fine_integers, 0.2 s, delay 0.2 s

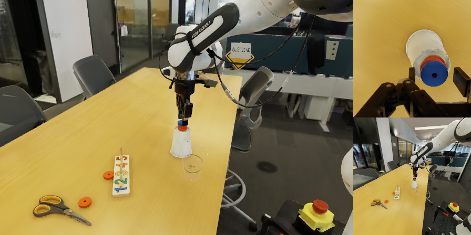R 619 -178 147, 0 0 -100, -82 57 0, 56. Camera 90 485 555, 58 -69 -43, -75 -66 3
61858,-17824,14694,-14592,27792,17,5571

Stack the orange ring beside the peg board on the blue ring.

61965,-17040,16477,-14578,27818,29,5585
